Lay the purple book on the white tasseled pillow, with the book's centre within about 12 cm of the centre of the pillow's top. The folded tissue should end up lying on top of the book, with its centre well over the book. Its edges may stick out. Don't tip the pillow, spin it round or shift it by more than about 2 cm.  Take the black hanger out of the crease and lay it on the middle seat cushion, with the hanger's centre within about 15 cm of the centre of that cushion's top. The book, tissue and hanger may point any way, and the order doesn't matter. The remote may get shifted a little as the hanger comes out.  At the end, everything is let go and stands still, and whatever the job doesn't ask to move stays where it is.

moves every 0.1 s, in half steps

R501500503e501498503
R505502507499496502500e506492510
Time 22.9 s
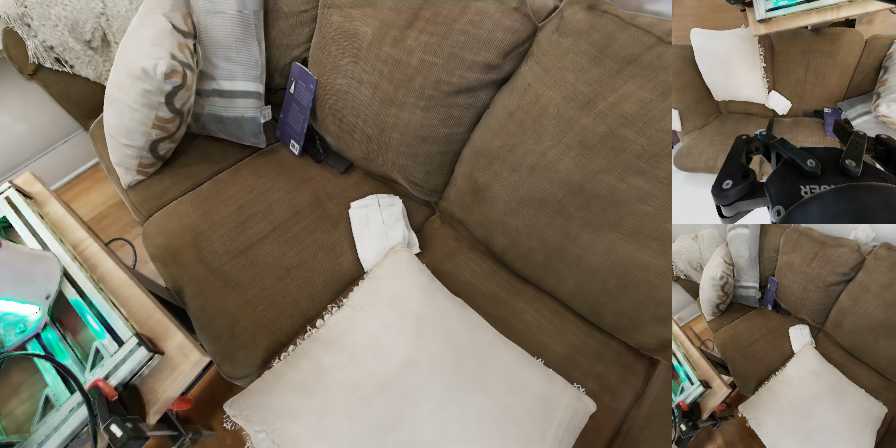C560 R429524336522598498432517572088e324462257

R510504516498492504500e513482522
R517510529496486507500e523468538
R526516542495482511500e537452556
R535520555494476513500e551440577
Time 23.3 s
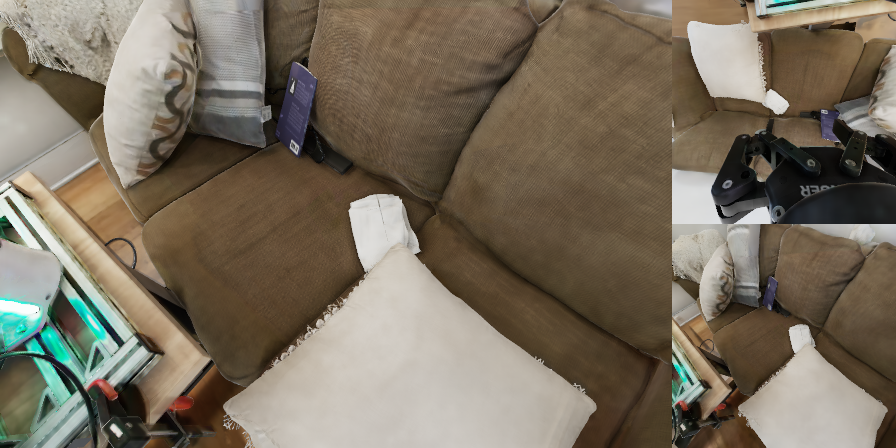C560 R429526339520598499428516567088e326460260

R547526566494472517500e565430597
R557534578493468519500e582424613
R566544587493466523500e600422626
R571558596496462527500e619426633
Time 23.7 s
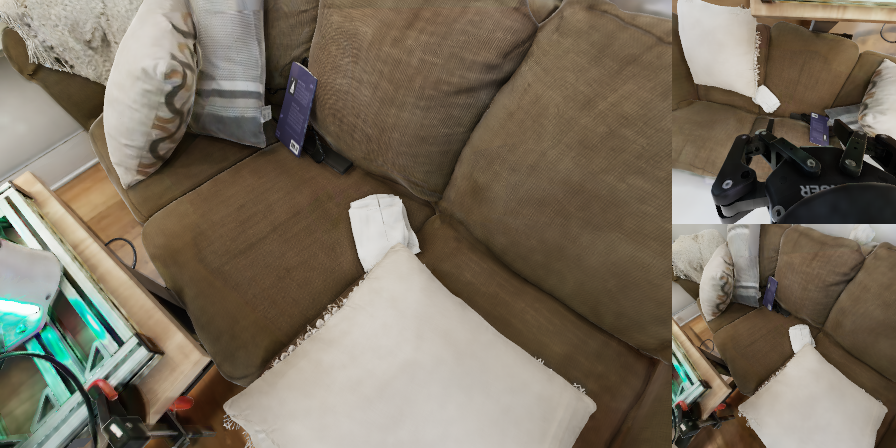C560 R435531348513599499417512555088e334452271

R578572604497460528500e638436640
R581590610501456530500e655448642
R583606615506456532500e671464641
R583622620512454535500e687482636
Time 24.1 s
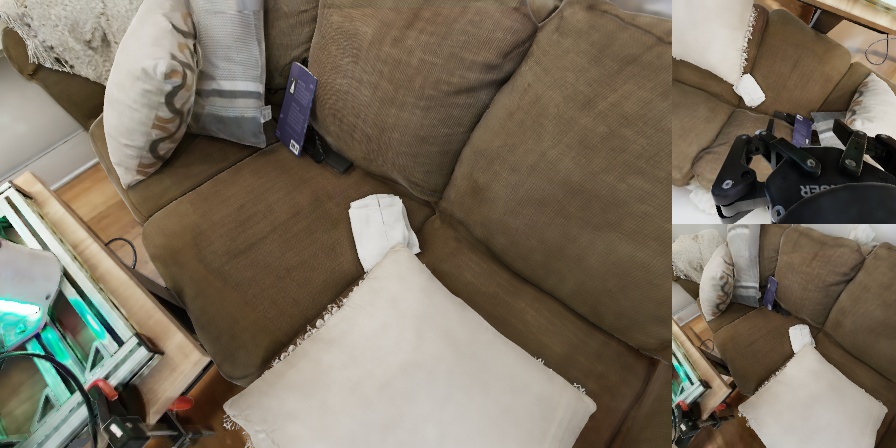C560 R443544362500600501407500536088e352445289

R582636622516454535500e699502630
R580650622523456534500e709524620
R576664621528458534500e713546611
R573674619533462532500e715570598
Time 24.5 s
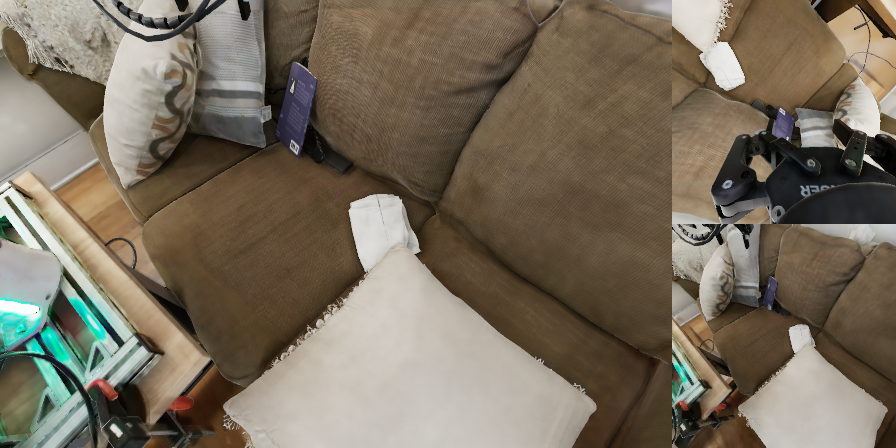C560 R451566378483598510403482513088e378447304

R568680614538466532500e715592580
R560684613543470530500e712612563
R553684609548476529500e702632547
R548684605551480523500e690648532
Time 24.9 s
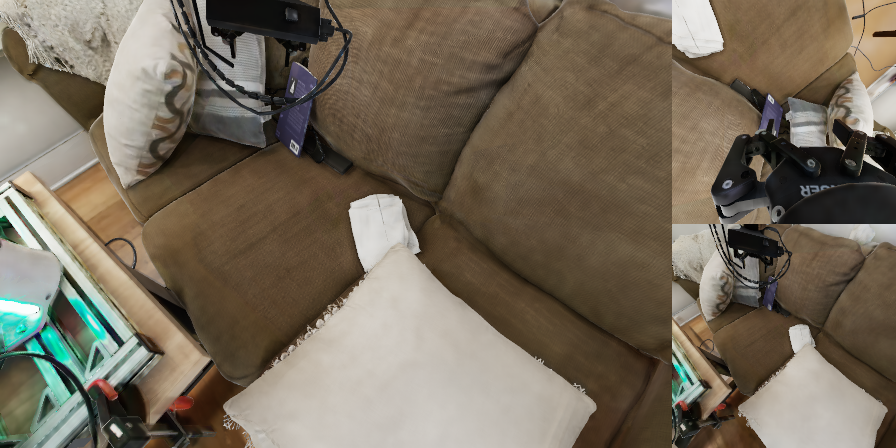C560 R457594390467591524406467494088e406460314

R543682597553486520500e675660516
R538676590554494518500e657670503
R534670584553500515500e640676492
R531660576552504512500e620680484
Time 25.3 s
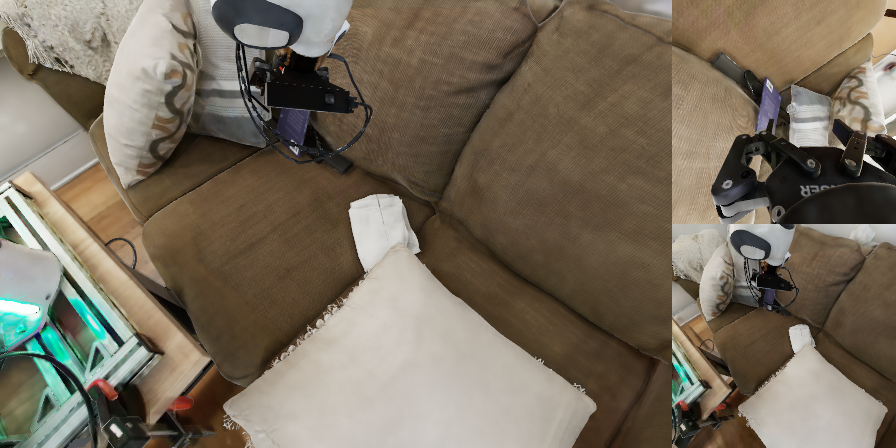C560 R459620400458580542409462482088e427481315

R529652568549510509500e601680477
R525642562547514505500e581676471
R524632555543516504500e565668468
R522620546539518502500e550660467
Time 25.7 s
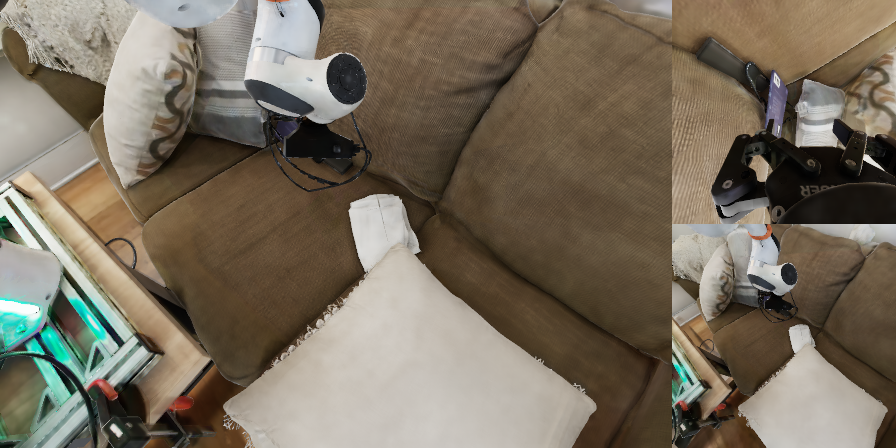C560 R458641406457569559410462479088e439504312

R520608541534520499500e536648469
R521596535530520499500e524632470
R519582529525518499500e515616474
R519566525521516497500e508598479
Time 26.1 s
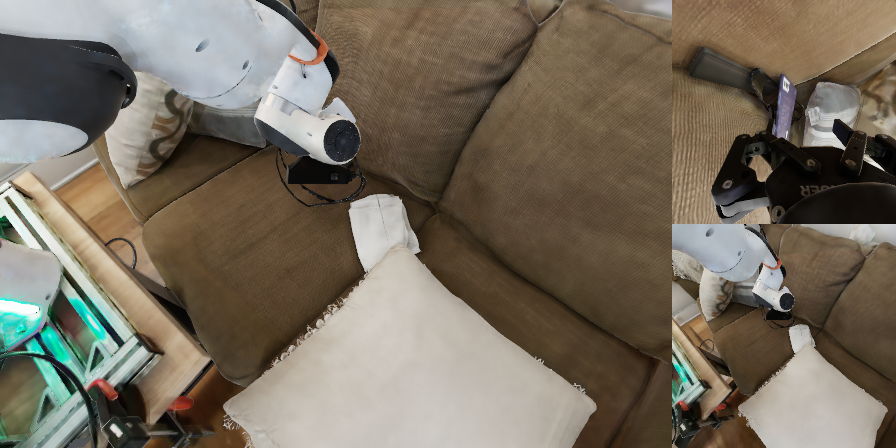C560 R458656408461561569409463482088e443521308

R518550522517514497500e504578484
R519534521513510497500e502556487
R518518518509508496500e501536494
R519508516506506496500
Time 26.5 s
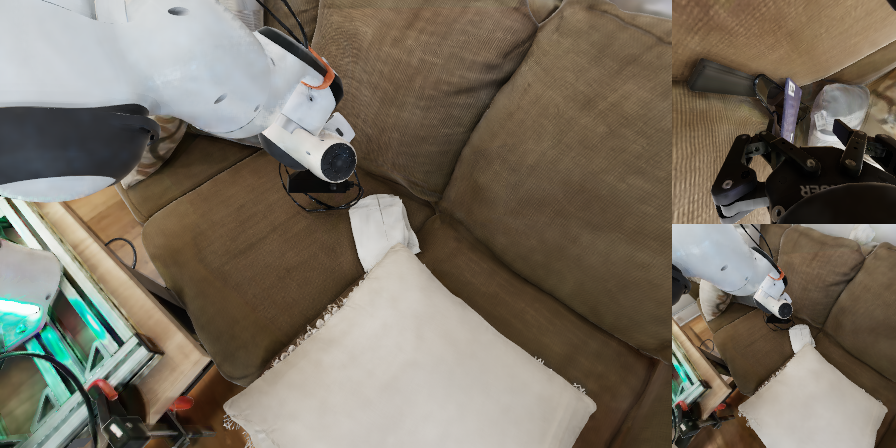C560 R458661409464558573408463484088e443528306

R516502513506504496500
R515500510506504496500
R513502509504502496500
R512502508504502496500
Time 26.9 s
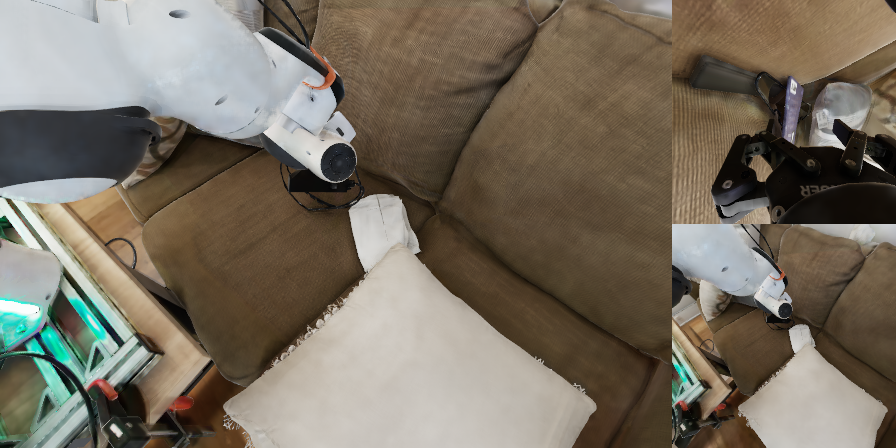C560 R459661410465557574408464484088e443528306

R511504505
R507504504
R504502502
hold
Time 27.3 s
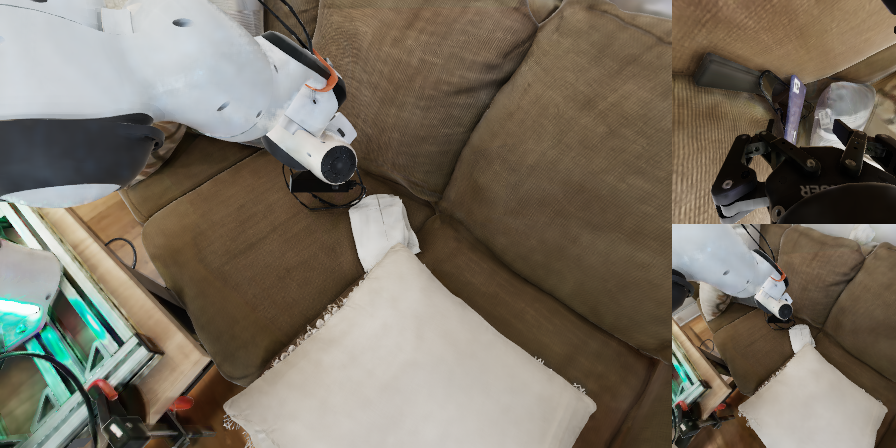C560 R460661411466557575407466484088e443529306

hold
hold
hold
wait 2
R500506509499500502460
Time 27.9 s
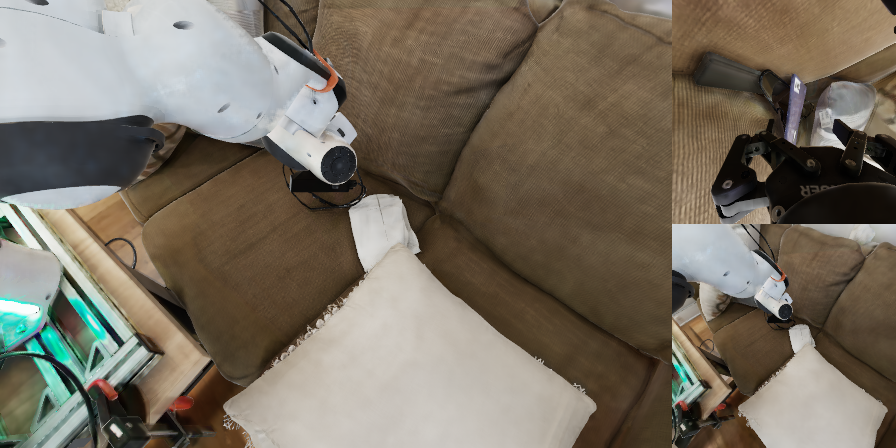C560 R460661411466556575407466484087e443530306

R499512520499502502460
R497526541497502501460
R496540558496502500461
R492550570495502502470
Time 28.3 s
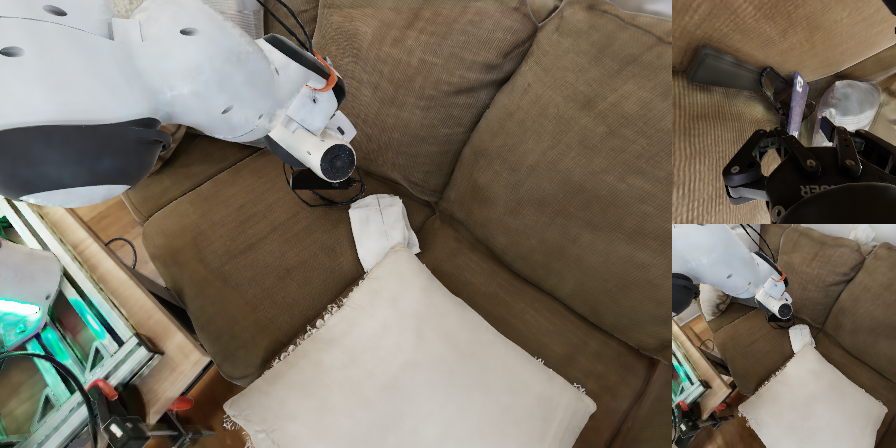C560 R460663415467556576407466484053e442533309

R489556575495502502479
R488556572495502502489
R489556566e465552574
R489548557e466546568
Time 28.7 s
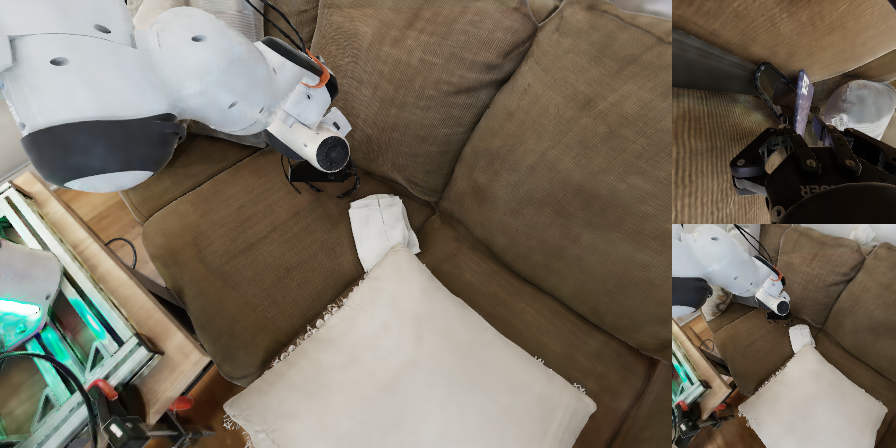C560 R457670425467557575407466485037e439540317

R489544548
R490534538
R492528530
R498520517
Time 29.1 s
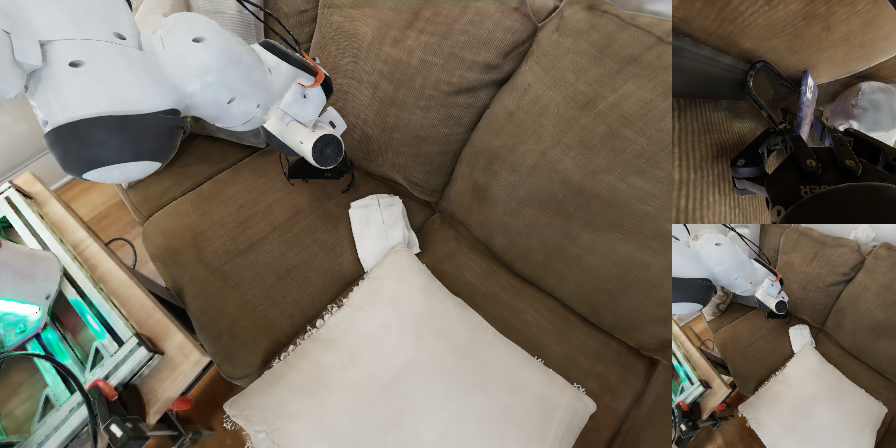C560 R454674431467557575407466485037e435545323

R502512510e488506525
R504508506e489500521
R502504505
R499500506
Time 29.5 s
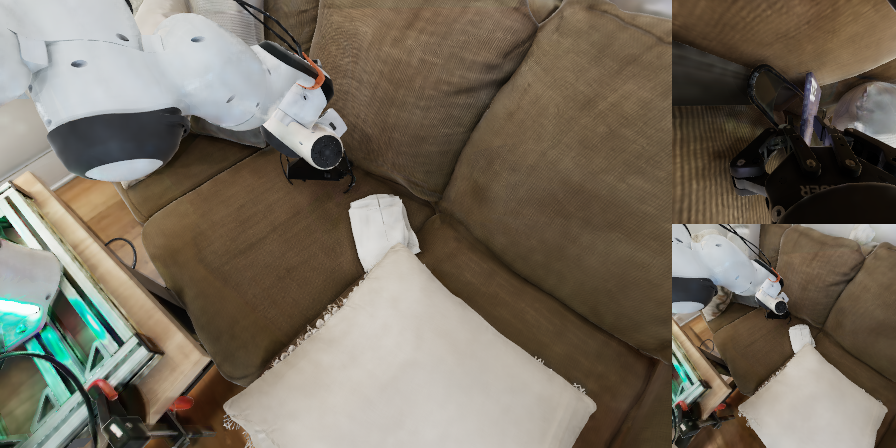C560 R455676431469558575407466487037e434546325

R497498505
hold
hold
hold
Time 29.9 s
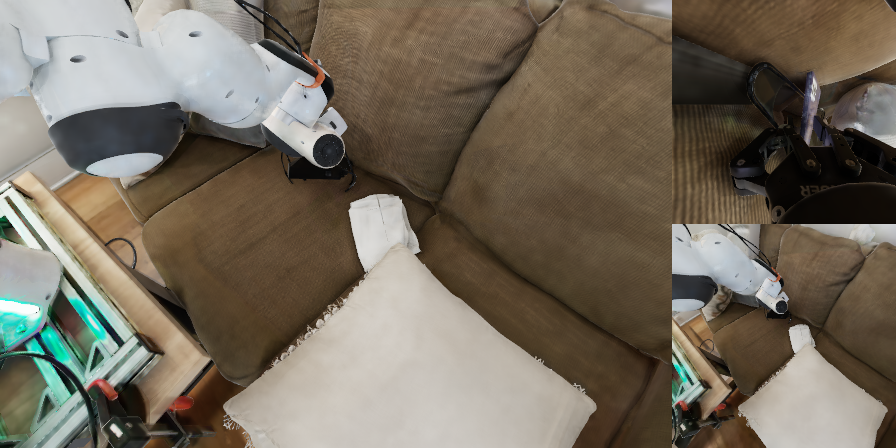C560 R455676432467558575407466486037e434546326

hold
R501496498
R501496498
hold
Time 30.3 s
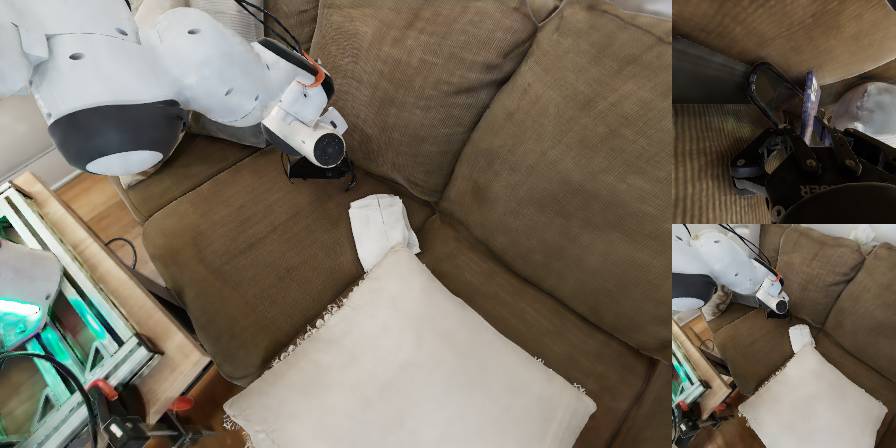C560 R455676432467558575407466486037e434546326

hold
hold
hold
hold
R496500498500500500463
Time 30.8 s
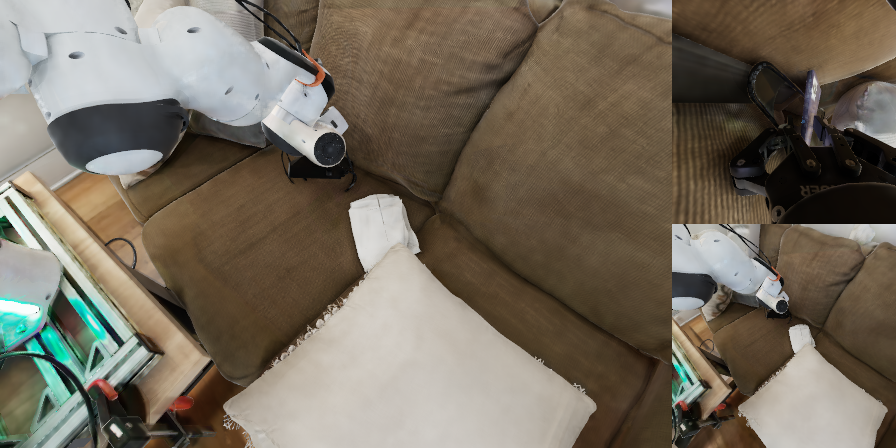C560 R455676432467558575407465486036e434545326

R496500498500500500463
R496500498500500500465
R497498496500500500475
R500500496500500500480e497490510
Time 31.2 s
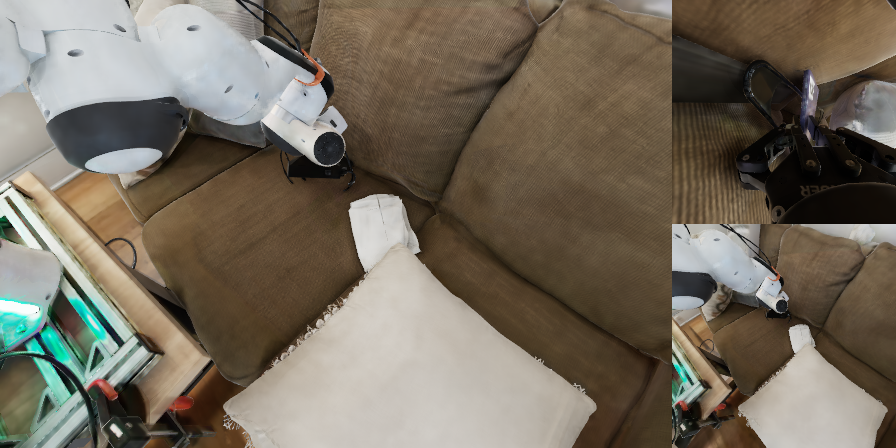C560 R454675432466557575408464486019e434545327

R503502495499500497481e496490513
R502492492500496500482
R497480487502492501490
R495464475503488504490
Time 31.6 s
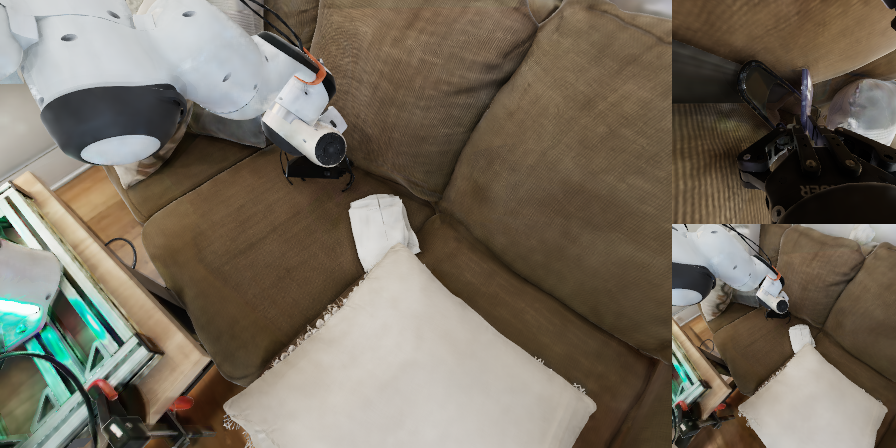C560 R453674431464556574409462484015e434542327

R495450464503486508484
R500434442503488508486
R505422422503490508488
R506408398502492505489e536390437
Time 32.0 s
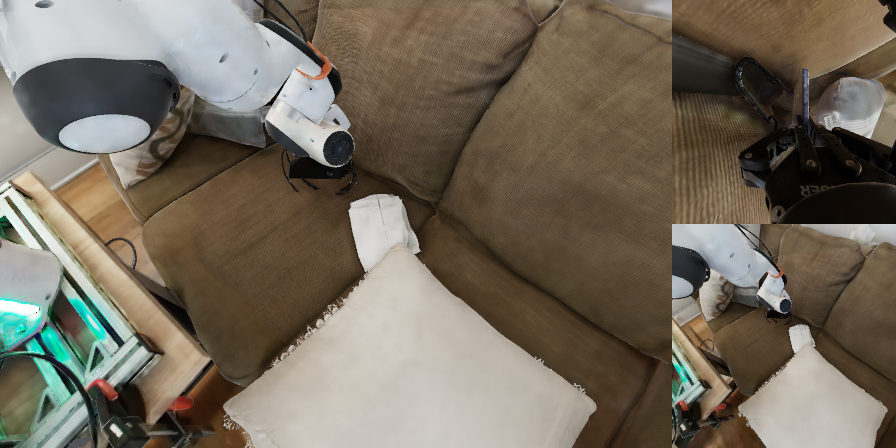C560 R454667424459555573411460480010e437535324

R505398382503494504490e533376425
R497398389503494504490
R490400403505494503490
R482418433505494503490
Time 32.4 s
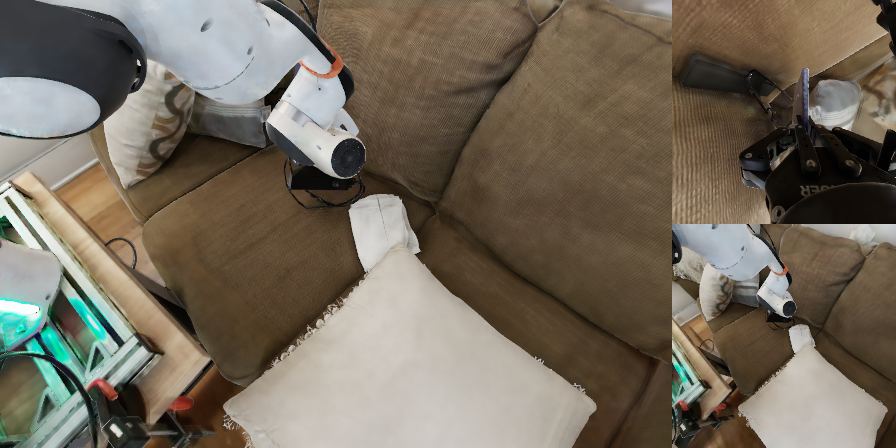C560 R458657408458555572411459481010e441521315

R477436457505494503490
R475456483506494501490
R476468499506494501490
R479476507508496502490
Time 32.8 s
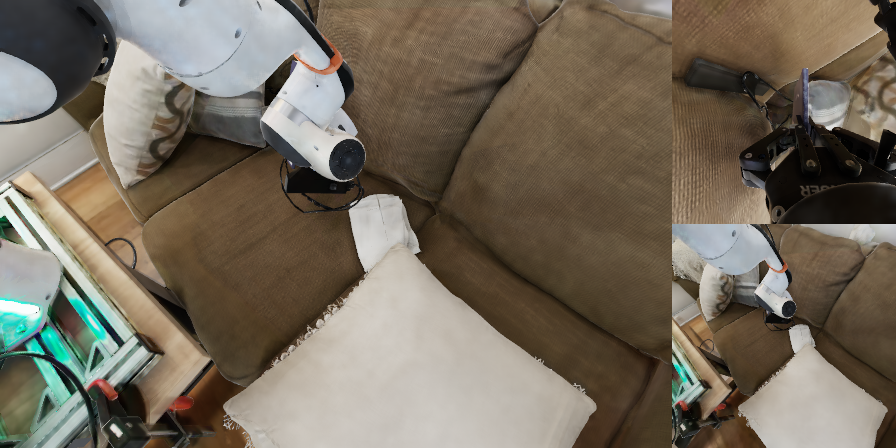C560 R457652403457556571412458480010e441515312

R484480510508496502490
R488480510509496500490
R492480512509496500490
R495482511507498499490
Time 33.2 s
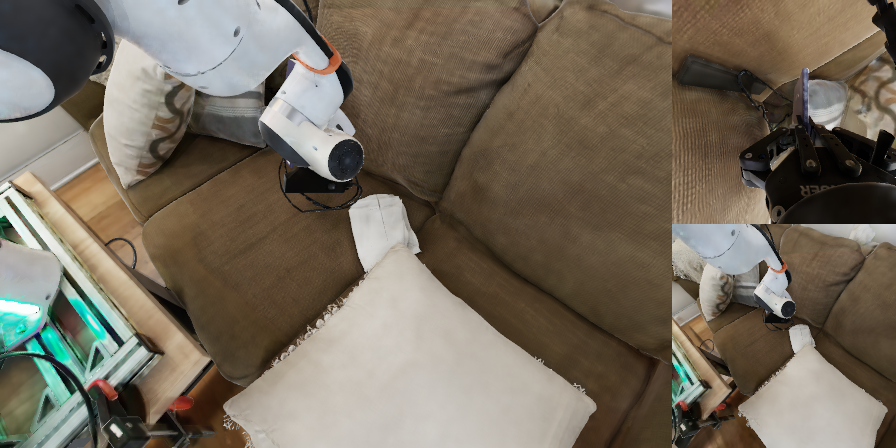C560 R455651403456554572412458478010e441514312

R496484507
R498490504
R499494502
hold
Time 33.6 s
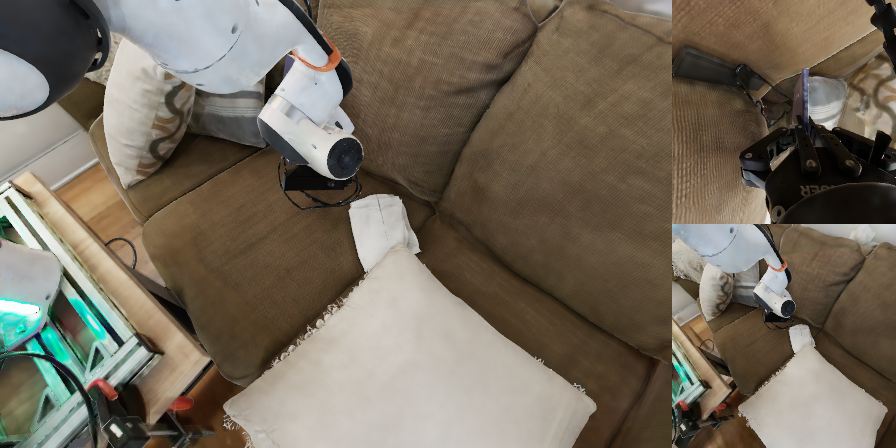C560 R455650404456553572412459477010e441514311

hold
hold
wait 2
R502496492494502499490
R504492482489506499490
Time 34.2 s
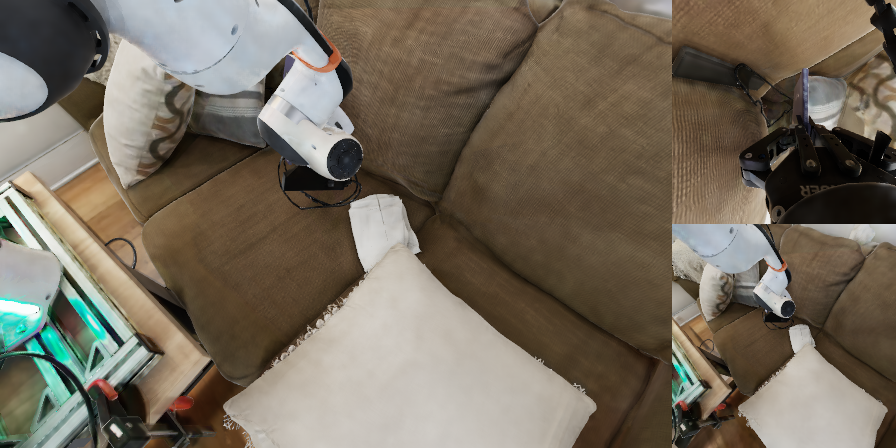C560 R455649404456553573412459477010e441512311

R512476454474514494490
R520464429460520491490
R523444400444526488490
R524428380433530487490
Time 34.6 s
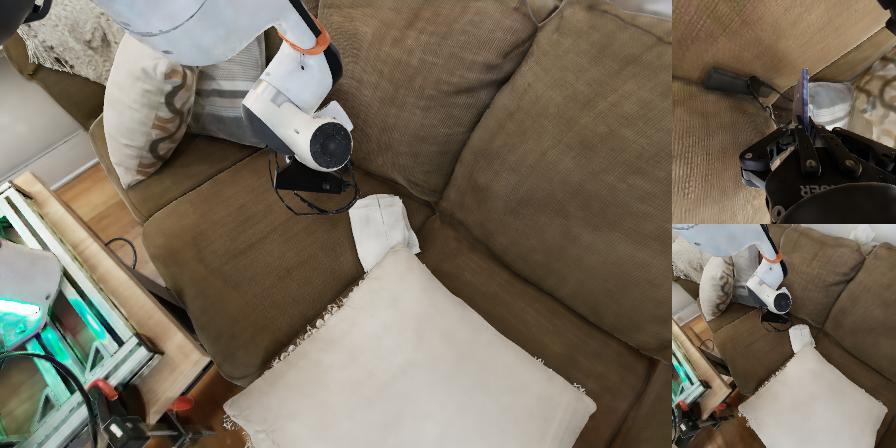C560 R458646395466566567409460493010e438502311

R524418367428534484490
R521414363424534482490
R520410365424536482490
R521410368425536480490
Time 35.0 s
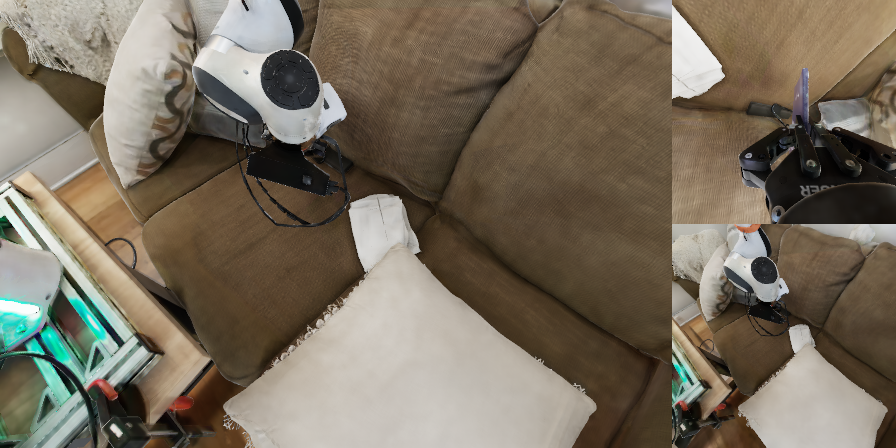C560 R462636375480588544408469521010e426481317

R527410370426536479490
R530412372427536477490
R536418375431538472490
R541422377433538469490
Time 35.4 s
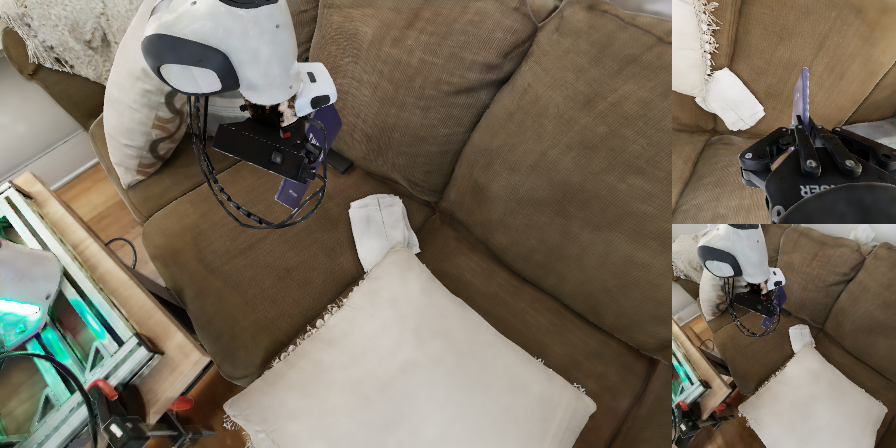C560 R466626354492599510411489545010e408468328

R545432379436538463490
R550438382437538460490
R554448384441536457490
R563456384440534454490
